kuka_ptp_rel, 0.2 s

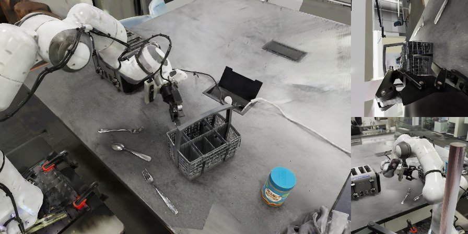R joints 0 52 1 -83 -57 80 51, 552 -220 91, -50 -83 -26, 13 23 -96, 88. Camera 67 -619 765, 52 46 -72, 66 -75 0

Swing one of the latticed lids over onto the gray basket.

PTP_REL {A1 0.38, A2 0.16, A3 -0.35, A4 -1.17, A5 -1.85, A6 1.17, A7 -0.45}
